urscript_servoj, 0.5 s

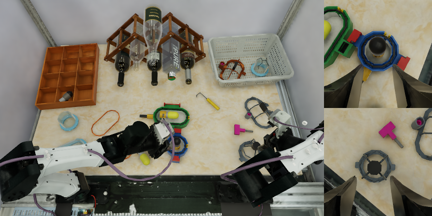R joints -63 66 51 -91 -48 -111, 150 -370 146, 58 49 -65, 64 -77 0, 50. L joints -62 74 33 10 2 2, 169 -20 106, 37 -78 -50, -91 -42 -1, 44. Camera -153 -37 957, 48 4 -87, 0 -100 -4
servoj([-1.0988, 1.1554, 0.8974, -1.5881, -0.8409, -1.9415]) # right
rq_move(110) # right
servoj([-1.0826, 1.2851, 0.5834, 0.1710, 0.0337, 0.0403]) # left
rq_move(127) # left

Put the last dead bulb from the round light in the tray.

servoj([-1.0770, 1.4648, 0.6212, 0.3125, 0.0485, 0.0452]) # left
rq_move(128) # left
